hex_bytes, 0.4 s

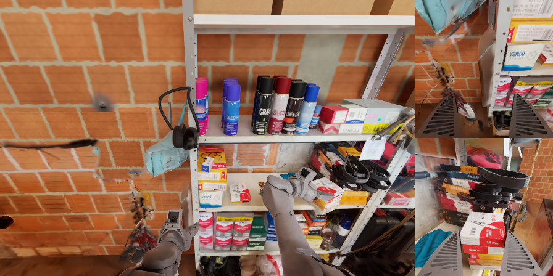R 532 567 597, 86 36 37, 39 1 -92, 99. L -103 626 452, 0 62 78, 100 1 -1, 119. Base. Camera 685, 0 45 89, 100 0 0

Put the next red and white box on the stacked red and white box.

8247F77D57F47EA7F8518800800800800800800014800800800
